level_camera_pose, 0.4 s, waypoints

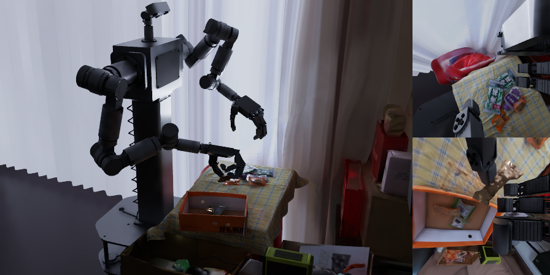R 88 776 1650, 3 98 -22, -90 12 42, 19, tips -59 -75 129, -66 -110 132, -34 -103 110, -6 -90 63. L 192 702 2026, -28 95 13, 93 30 -22, 99, tips -59 60 142, -82 170 130, -61 197 128, -11 105 32. Camera 897, 0 34 94, 100 0 0
R522694663503598478410512542019t500500500i500500500m500500500r500500500 L548675757472595513593530478099t500500500i500500500m500500500r500500500

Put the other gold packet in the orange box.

R500695629499598479400501509016 L548675756472595513593530478100t500501500i500499500
